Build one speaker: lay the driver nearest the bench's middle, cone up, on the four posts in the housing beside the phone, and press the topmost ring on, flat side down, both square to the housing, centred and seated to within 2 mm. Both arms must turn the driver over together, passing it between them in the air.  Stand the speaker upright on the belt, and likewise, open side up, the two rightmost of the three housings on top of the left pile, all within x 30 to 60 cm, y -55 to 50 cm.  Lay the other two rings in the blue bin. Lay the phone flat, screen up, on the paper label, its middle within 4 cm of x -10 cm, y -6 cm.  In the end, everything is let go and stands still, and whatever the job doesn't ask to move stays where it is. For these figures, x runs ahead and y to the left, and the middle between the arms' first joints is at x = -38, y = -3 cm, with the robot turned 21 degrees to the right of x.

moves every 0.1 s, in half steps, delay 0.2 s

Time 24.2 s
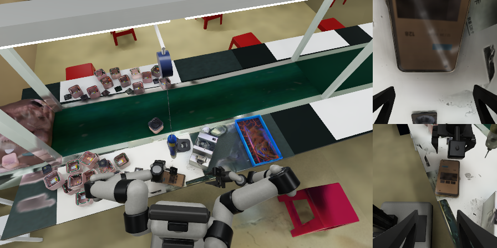C559 R529779331414551506506500600045e587678301 L458814347487599494490493401089e402730306

L471494512500494500500
L470498506498496498500
L470498508498496498500
L470498506498494500500
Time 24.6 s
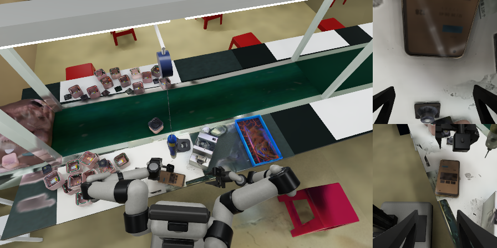C559 R529779331414551506506500600045e587678301 L454813350488599494493493400089e400728304

L472498506498494500500e492478499
L478498505e494478500
L471494514500496500500
L469496514500494500500
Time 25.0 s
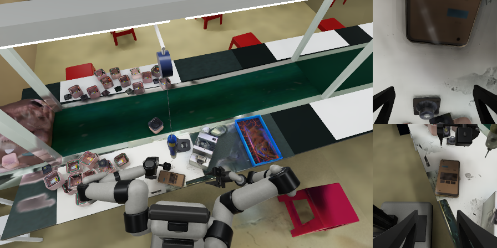C559 R529779331414551506506500600045e587678301 L450812351490599492496492400089e398726303

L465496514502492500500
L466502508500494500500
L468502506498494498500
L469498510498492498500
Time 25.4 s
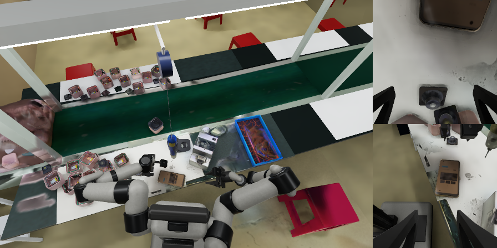C559 R529779331414551506506500600045e587678301 L445810354491599493499493400089e397723302

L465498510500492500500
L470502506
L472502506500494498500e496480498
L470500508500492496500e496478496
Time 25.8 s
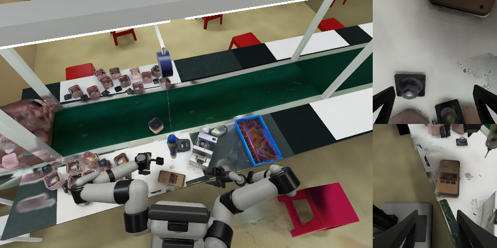C559 R529779331414551506506500600045e587678301 L439810357493599493503493400089e395720300

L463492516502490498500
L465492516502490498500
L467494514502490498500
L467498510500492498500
